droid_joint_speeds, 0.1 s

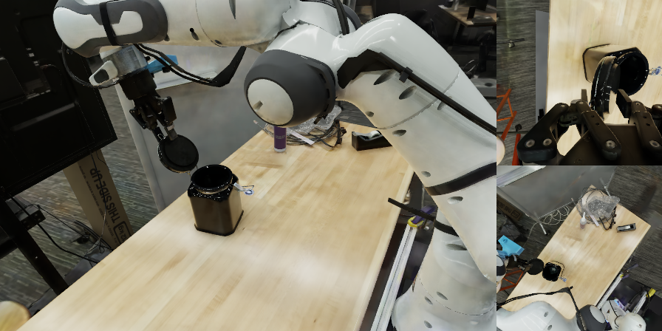R joints 12 46 -20 -49 10 75 -100, 665 10 244, -33 -4 -94, -94 -9 33, 42. Camera 112 421 599, 48 -66 -58, -83 -55 -6

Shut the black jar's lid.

[0.12, -0.44, -0.01, -0.61, -0.09, 0.33, -0.03, 0.58]
